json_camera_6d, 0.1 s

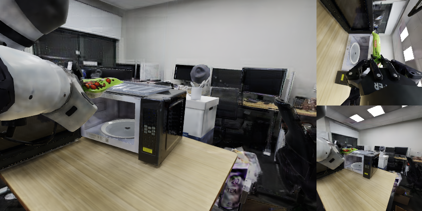R -220 -45 496, -13 -6 99, 2 -100 -6, 28. Camera 373, 6 -97 -24
{"arm": {"position": [-0.220, -0.045, 0.496], "rotation": [-0.991, -0.015, -0.135, 0.023, -0.998, -0.061], "gripper": 0.028}}

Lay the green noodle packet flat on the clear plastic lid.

{"arm": {"position": [-0.201, -0.100, 0.506], "rotation": [-0.995, -0.028, -0.096, 0.031, -0.999, -0.032], "gripper": 0.000}}
